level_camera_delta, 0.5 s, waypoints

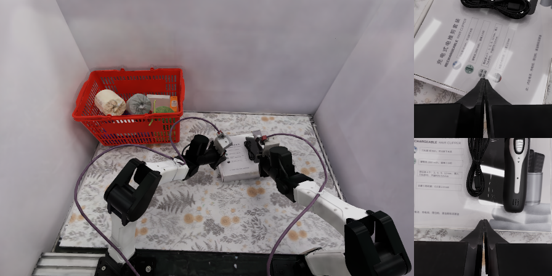R 239 754 454, -15 57 81, 98 -3 20, 0. L 92 777 497, 80 40 45, 49 2 -87, 0. Camera 858, 2 79 62, 100 -2 0

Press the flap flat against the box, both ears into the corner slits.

R626524554486429501500 L489468500505497497500
